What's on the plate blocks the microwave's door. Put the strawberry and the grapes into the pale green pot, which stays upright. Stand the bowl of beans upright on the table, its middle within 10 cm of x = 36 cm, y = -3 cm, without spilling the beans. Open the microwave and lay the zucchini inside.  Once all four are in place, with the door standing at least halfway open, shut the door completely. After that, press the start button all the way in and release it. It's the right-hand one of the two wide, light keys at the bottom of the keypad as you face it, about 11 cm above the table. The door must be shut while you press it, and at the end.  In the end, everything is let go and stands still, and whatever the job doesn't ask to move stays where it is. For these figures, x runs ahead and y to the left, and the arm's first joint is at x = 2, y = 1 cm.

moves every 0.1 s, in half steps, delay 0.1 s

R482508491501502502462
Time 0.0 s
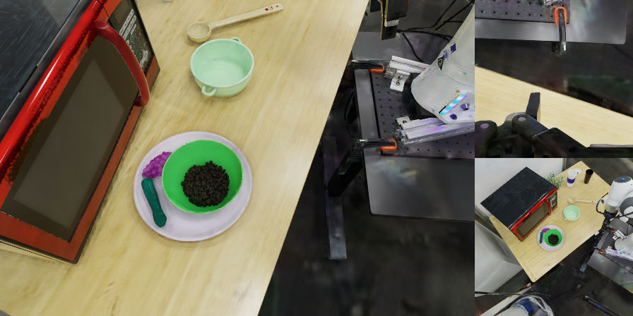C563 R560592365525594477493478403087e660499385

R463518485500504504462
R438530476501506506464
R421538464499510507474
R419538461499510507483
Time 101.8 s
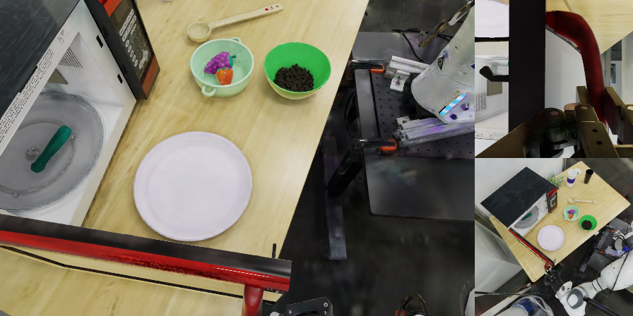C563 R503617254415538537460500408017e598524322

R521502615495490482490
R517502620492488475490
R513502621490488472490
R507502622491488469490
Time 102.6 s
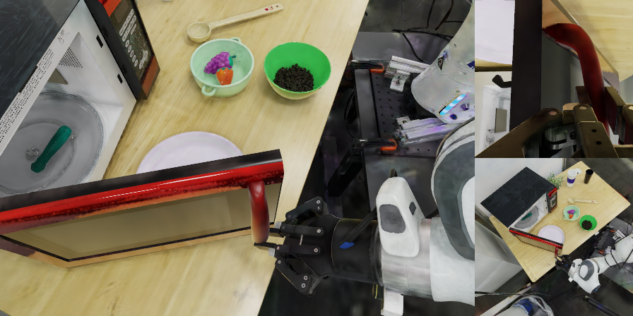C563 R507618284422559521472499404019e601502348

R484504603495486469490
R478504601495484469490
R475504599496484471490
R471504596498484470490
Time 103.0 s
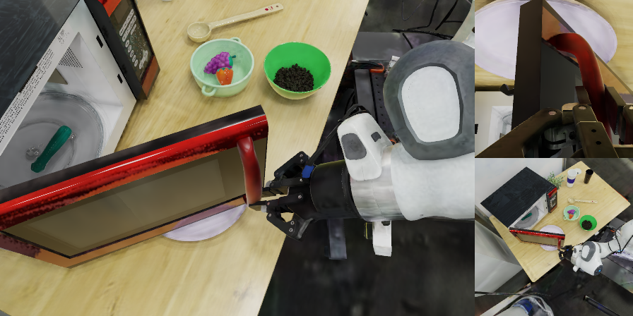C563 R505618299431571513479498402019e603497361

R467504596498484470490
R461506594500486469490
R457506595500486470490
R452506595500486470490
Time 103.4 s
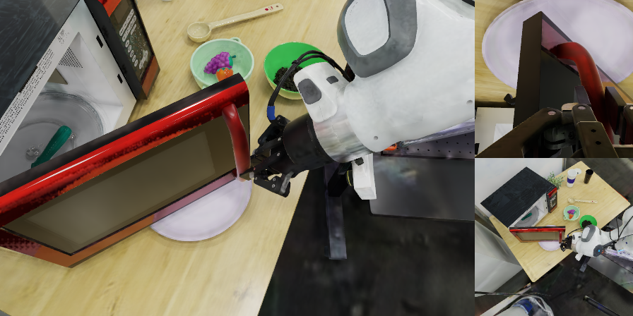C563 R501618313441581505488497401020e604495369

R445508594502486470490
R441508596503486471490
R433508593503486476490
R428510591504486482490
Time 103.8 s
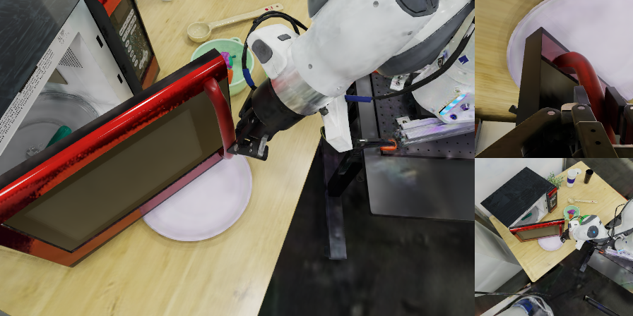C563 R495619325454589499494496400020e603495373

R424510591505486484490
R415510589506486490490
R408512588505486493490
R405512585505486497490
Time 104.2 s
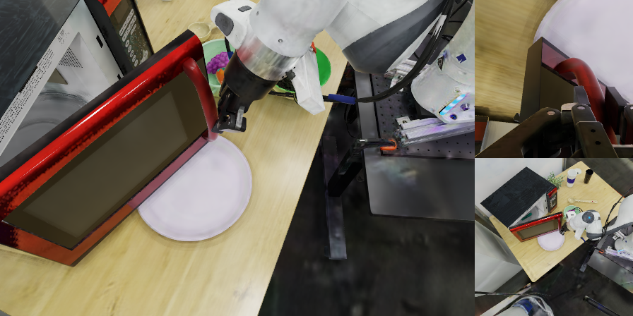C563 R487619337461592495503496400021e599496374

R397512583505486497490
R390512579504486500490
R387512577504486498490
R382512572504486498490
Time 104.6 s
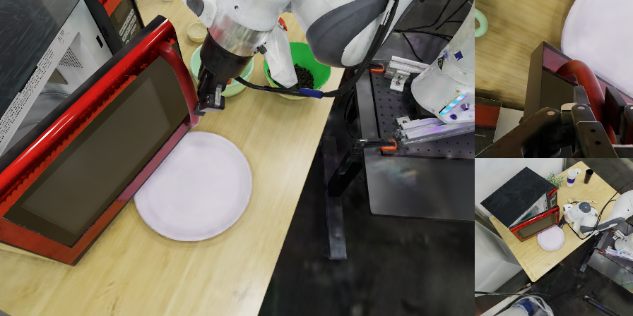C563 R477620347462592493510497401021e594498374

R379512567502486499490
R398512551502490499490
R404512541501490497490
R411510533500492496490
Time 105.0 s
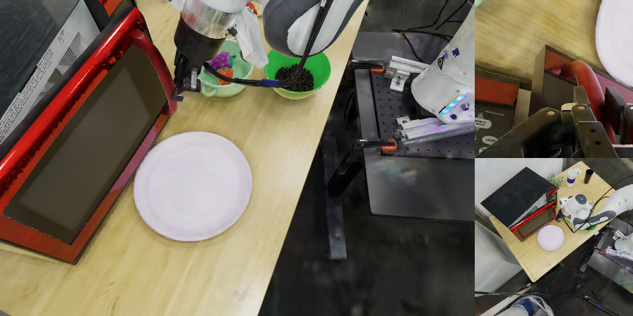C563 R466620355461592492515498401020e587501374

R424510523500492496490
R427510520500494496490
R430510516498494496490
R438510512498494496490
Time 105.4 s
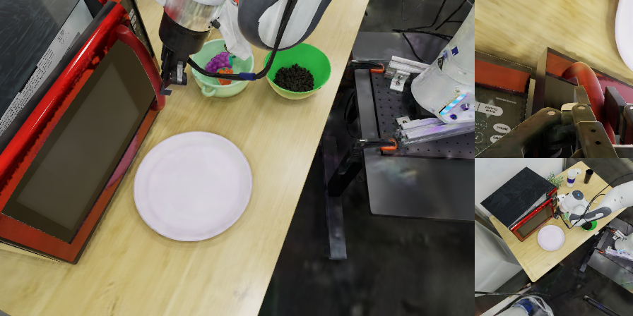C563 R461621358462592492518499402020e584503375

R440510511498494496490
R443510507499494498482
R445506499499492498490
R447504494497492499500
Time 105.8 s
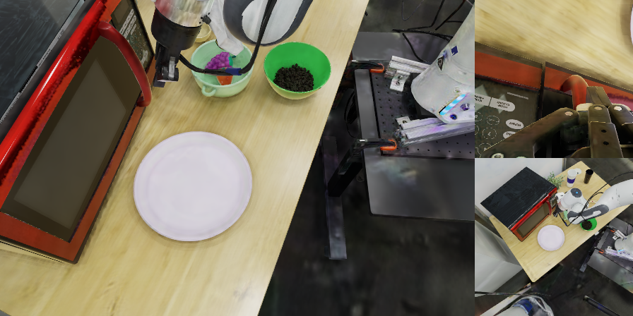C563 R458622361462592492518499402000e581504376

R500500500500500500500
R500500500
hold
R489492497
